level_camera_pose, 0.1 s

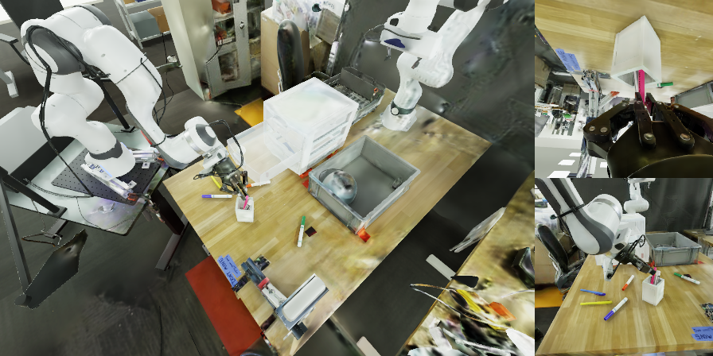R -95 789 485, 53 65 -55, 67 6 74, 9. Camera 924, 0 81 59, 100 0 0
R476697371553565445567506574009

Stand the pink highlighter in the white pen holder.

R476697371553565446567507574000
